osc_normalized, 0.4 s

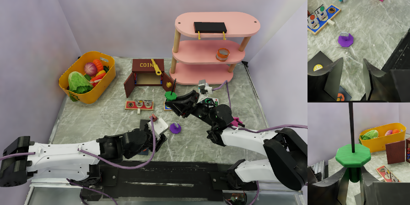R 250 -14 262, 39 87 29, 91 -32 -27, 18. L 145 9 162, 58 -74 -34, -79 -62 -1, 35. Camera -144 44 846, 55 1 -83, 2 -100 1

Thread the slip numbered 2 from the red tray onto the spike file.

[-0.074, 0.040, -0.008, 0.014, 0.005, 0.103, 1.00, 0.002, -0.003, 0.008, -0.005, -0.005, 0.000, 0.21]
